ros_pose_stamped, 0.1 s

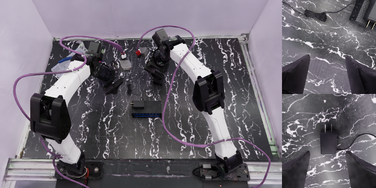R 449 -38 75, 12 39 -91, 95 -32 -1, 61. L 346 165 129, 18 -52 -83, -94 -35 2, 61. Camera -171 13 959, 50 3 -87, 1 -100 -3
right_pose: {position: {x: 0.4488, y: -0.0381, z: 0.0747}, orientation: {x: -0.795, y: -0.570, z: -0.164, w: 0.126}}
right_gripper: {position: 0.0613}
left_pose: {position: {x: 0.3460, y: 0.1650, z: 0.1295}, orientation: {x: 0.789, y: -0.543, z: 0.232, w: 0.169}}
left_gripper: {position: 0.0609}

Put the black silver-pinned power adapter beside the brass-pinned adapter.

right_pose: {position: {x: 0.4491, y: -0.0381, z: 0.0776}, orientation: {x: -0.793, y: -0.573, z: -0.168, w: 0.125}}
right_gripper: {position: 0.0608}
left_pose: {position: {x: 0.3508, y: 0.1711, z: 0.1395}, orientation: {x: 0.792, y: -0.536, z: 0.241, w: 0.167}}
left_gripper: {position: 0.0613}
